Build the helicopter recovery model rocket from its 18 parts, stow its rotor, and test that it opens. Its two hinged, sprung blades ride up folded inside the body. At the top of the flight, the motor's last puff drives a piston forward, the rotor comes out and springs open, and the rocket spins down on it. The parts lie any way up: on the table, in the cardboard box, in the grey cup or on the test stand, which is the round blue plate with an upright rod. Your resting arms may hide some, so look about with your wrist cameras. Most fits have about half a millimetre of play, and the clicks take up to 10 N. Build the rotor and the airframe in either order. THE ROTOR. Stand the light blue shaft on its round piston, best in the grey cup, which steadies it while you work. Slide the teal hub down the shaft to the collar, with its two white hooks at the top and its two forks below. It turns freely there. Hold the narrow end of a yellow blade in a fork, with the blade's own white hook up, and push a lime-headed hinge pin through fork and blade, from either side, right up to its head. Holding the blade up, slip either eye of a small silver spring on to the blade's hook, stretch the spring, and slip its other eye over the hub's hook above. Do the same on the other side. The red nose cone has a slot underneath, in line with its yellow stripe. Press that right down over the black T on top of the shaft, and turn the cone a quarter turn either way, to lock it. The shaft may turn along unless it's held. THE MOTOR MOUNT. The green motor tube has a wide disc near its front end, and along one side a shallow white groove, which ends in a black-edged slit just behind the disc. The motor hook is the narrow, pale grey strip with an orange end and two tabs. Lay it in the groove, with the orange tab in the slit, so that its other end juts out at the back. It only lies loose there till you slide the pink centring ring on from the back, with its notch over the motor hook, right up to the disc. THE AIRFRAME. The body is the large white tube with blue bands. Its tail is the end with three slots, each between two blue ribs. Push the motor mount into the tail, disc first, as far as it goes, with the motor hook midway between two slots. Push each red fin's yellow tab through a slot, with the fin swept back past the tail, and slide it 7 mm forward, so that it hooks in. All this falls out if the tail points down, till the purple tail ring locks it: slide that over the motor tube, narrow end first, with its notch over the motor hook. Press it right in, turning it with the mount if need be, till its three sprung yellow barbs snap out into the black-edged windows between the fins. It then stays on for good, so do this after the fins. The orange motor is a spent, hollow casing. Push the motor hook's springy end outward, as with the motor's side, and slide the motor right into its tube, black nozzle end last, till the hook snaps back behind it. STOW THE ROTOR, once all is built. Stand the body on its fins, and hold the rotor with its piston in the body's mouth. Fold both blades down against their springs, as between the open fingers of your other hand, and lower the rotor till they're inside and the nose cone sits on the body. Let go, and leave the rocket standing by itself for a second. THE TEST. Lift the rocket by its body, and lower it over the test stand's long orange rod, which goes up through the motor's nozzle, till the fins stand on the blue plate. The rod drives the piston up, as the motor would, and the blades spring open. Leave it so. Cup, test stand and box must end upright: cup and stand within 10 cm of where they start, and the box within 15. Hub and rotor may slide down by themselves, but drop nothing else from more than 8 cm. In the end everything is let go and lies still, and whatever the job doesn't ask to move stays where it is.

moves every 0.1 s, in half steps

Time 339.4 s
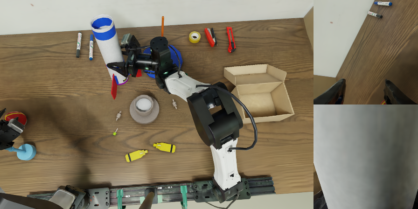C570 R456655354402506521521512597069 L380652299509542590550577460036

R490554532526506505490 L461490442490476495500
R494556530526508505490 L467490434488474493500
R497552528520510505490 L471488440490478495500
R499548522510510501490 L475486437490476495500
